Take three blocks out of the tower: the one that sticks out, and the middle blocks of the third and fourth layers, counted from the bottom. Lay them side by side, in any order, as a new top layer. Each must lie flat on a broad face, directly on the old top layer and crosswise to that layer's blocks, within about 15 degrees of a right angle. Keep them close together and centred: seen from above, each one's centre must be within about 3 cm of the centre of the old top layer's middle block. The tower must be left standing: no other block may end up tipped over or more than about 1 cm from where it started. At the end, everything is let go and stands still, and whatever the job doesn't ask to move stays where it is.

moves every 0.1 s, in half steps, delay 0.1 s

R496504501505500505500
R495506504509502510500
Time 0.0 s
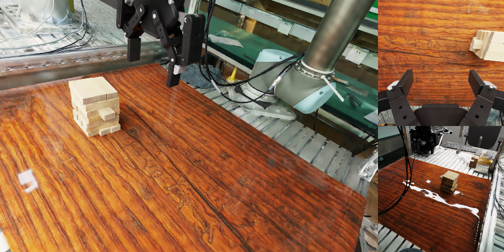C537 R495542332502600502575500434089

R486516508526504524500
R476524511538506537500
R465534516552508552500
R458540520564510565500
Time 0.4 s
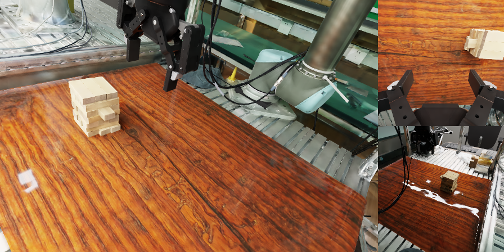C537 R494543332497600508574508433089

R454542521573512573500
R450542521576512578500
R449542519579512581500
R449540519579512581500
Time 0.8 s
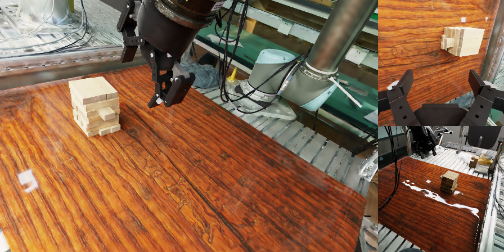C537 R488549336470587540562550439089

R451544518576510578500
R452546516573508575500
R453560518559506560500
R453570518547502549500
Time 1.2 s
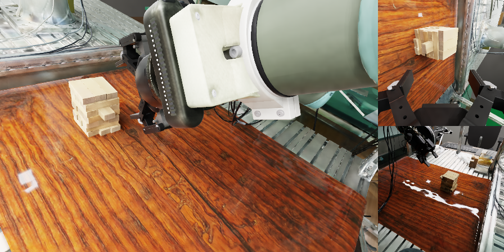C537 R483554339452560564540580455089

R457580518530500531500
R462586521518500520500
R471576521511500509500
R478562519505500505500
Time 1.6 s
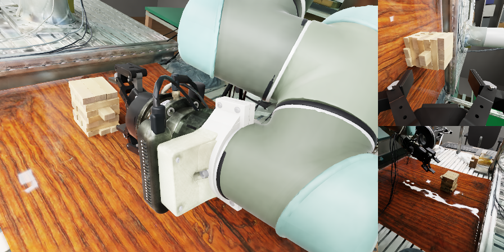C537 R478562341443537574523593471089

R485542515
R490526509
R493514506
R497506503
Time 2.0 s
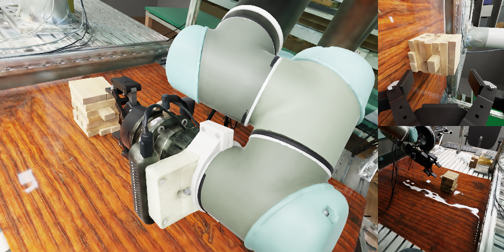C537 R476569344443534574521594473089

R498504501
R498502501
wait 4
R497500503
R492502509
R482506518
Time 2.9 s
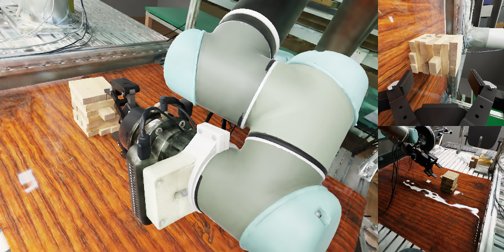C537 R475570344442534574521594473089

R473510529
R463510538
R459508545
R459506545
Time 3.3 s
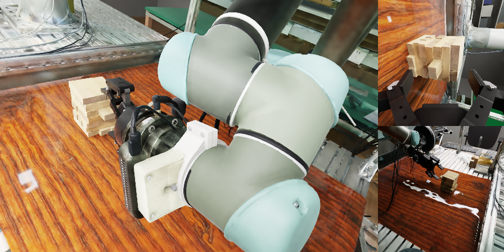C537 R472572347443534575521594474089

R463502544
R472500535
R479498527
R486496516
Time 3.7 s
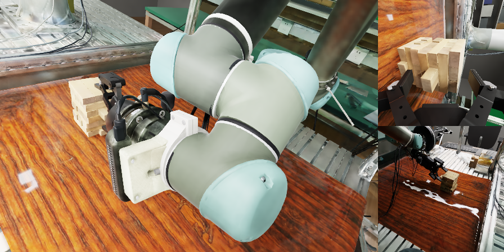C537 R468573352443534575521594474089

R492496509
R497496505
R499496502
R500494500
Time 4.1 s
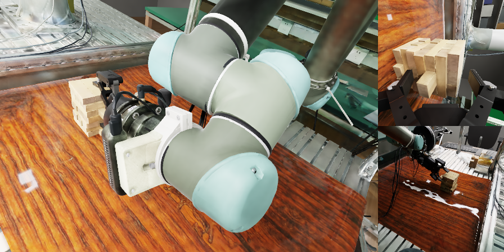C537 R466573354443534575521594474089

R500494500
R500496500
hold
hold
hold
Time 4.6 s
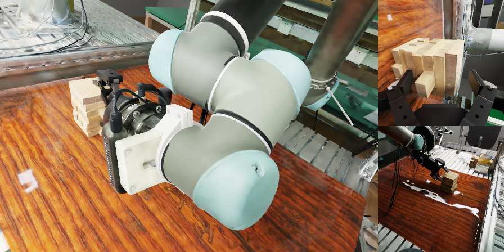C537 R466572354442534574521594473089

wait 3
R498500501
R497500503
R493500506
R492500509
R489500513
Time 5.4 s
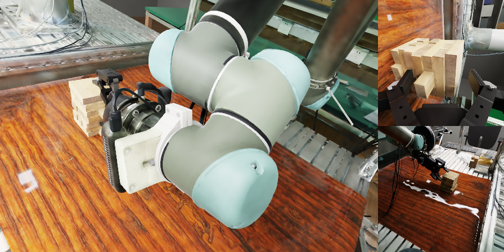C537 R466572354442534574521594473089

R488500516
R488500516
R488500516
R488500516
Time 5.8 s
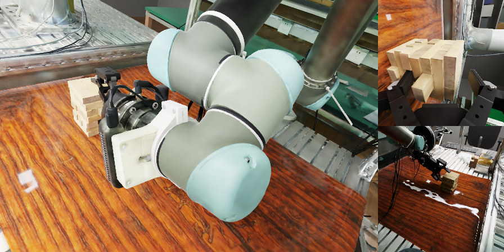C537 R465572356442534574521594473089

R491498513
R493498510
R495498505
R497500503
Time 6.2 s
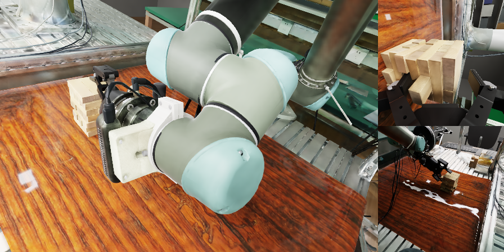C537 R463572357442534574521594473089

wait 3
R501500498
R505500495
R514500484
R521500473
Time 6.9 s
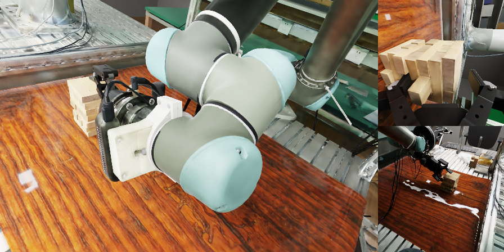C537 R463572358443534574521594473089

R534500453
R547502439
R556486428
R561472420
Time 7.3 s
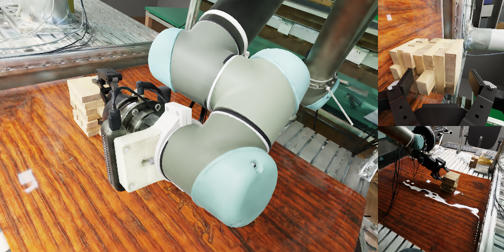C537 R466572354442534574521594473089

R548448436497488488500
R536430452492474477500
R513432480485458463500
R499438496485450461500
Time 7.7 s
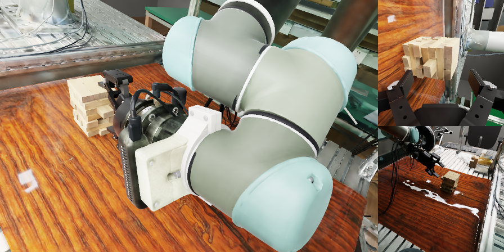C537 R472567345441537572526593473089

R486448516480440452500
R481456520484442457500
R472466533479432448500
R471472529481436454500
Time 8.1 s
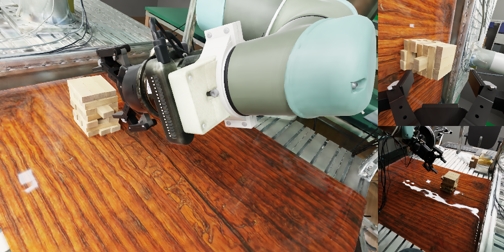C537 R472561346436552557546585474089

R462476540475422443500
R467480530481434454500
R458484541475418441500
R452488551470402430500
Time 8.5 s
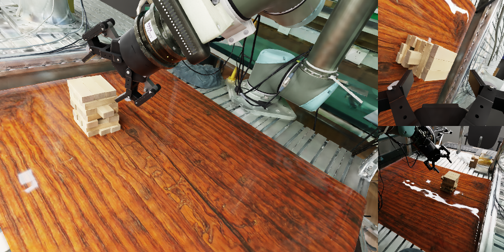C537 R467558351439573531572567484089

R443494564463386415500
R438494574459374406500
R436492581453368399500
R433488588449362394500
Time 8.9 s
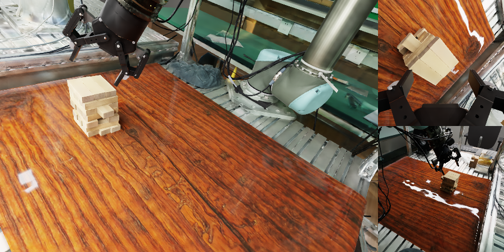C537 R462559358460591502591540511089

R437502585448368396500
R440514582449376400500
R454544565454400418500
R469572546461422436500
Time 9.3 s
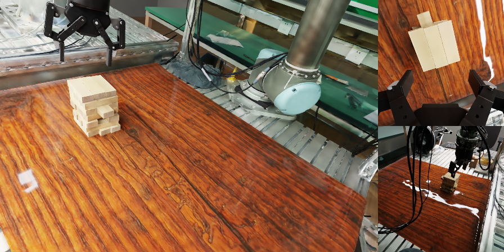C537 R455561366501598480586509550089

R484594525471450456500
R498606507483472476500
R502594499490486486500
R505578495496494493500
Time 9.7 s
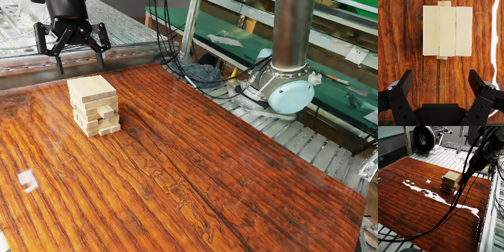C537 R452569371527592472572500569089

R505554495
R503534495
R503520495
R501512496
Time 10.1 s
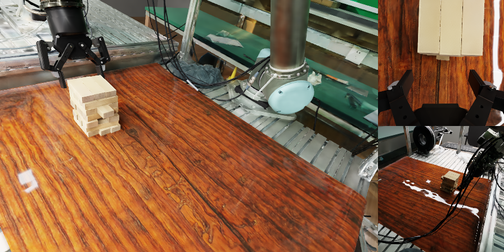C537 R453577370530591471570500571089

R501508496
R501504498
R501504498
hold
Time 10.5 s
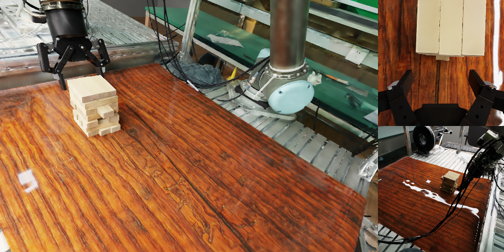C537 R453578370530591471570500571089

hold
hold
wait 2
R502500499500500500460
R501500498500500500460
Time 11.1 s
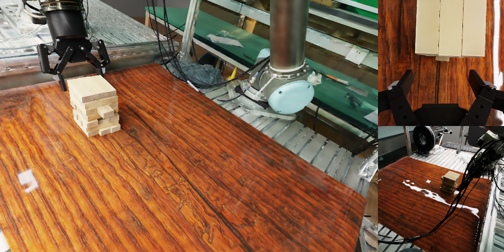C537 R453579370531591471570499571089

R503502495500500500460
R506504492
R507506490501500502460
R509506487501500502469
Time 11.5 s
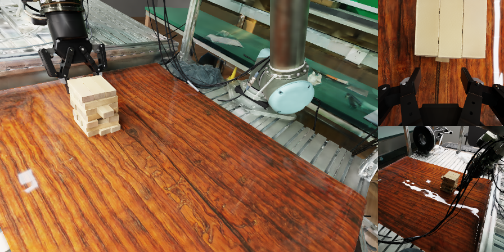C537 R453579369531591471570499571060

R510506485501500502483
R512504484499500502487
R513502482498500501491
R513502482
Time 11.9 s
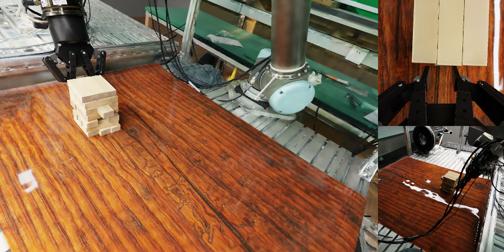C537 R455580368530591471570500571038

R513500482
R513498482
R510496485
R509496487
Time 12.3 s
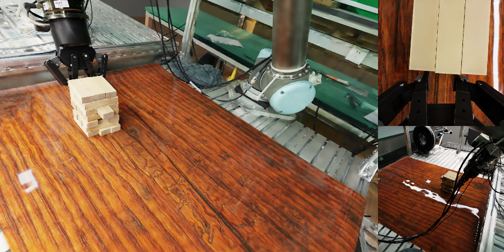C537 R456581366531590470570500571036

R504496493
R503496495
R500500500501508502500
R497502505501516502500
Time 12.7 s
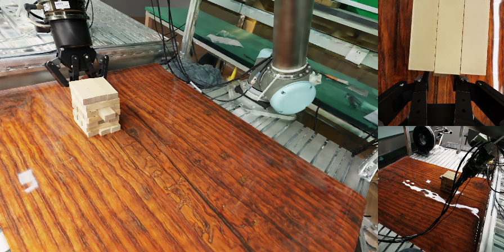C537 R457581364531590470570500571036

R496506507501522502500
R493508512500528500500
R494508510500522500500
R494504508500516500500
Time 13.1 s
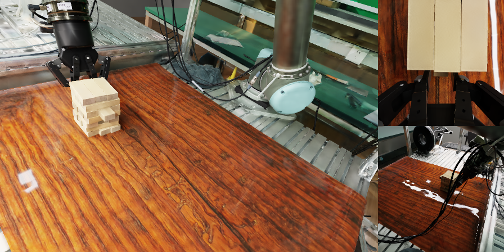C537 R457582365528591468576500565036

R495502505500510500500
R497500505
hold
hold
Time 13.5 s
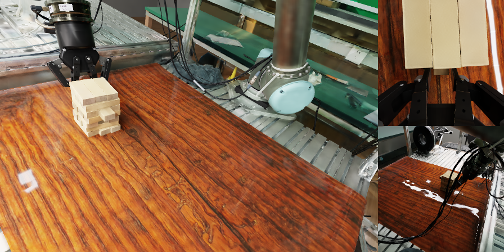C537 R457582365526590467579500561036

hold
hold
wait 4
R499500498500500500486
R499500498500500500486
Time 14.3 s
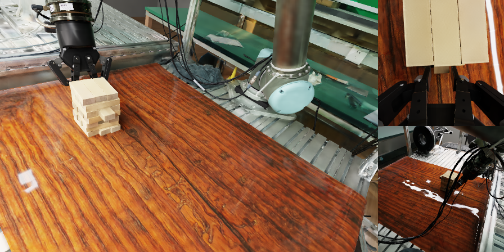C537 R456582366526591466579500561036

R499500498500500500486
hold
R500498500502500501493
hold
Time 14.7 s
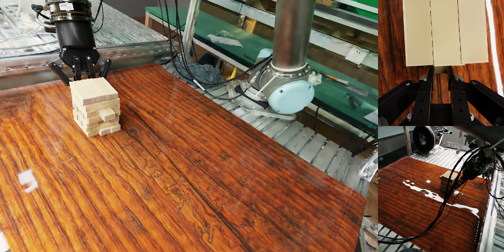C537 R456582366526591466579500561024

R500496500508500506500
R499494502513500509500
R497496505513500509500
R496498507511500509500
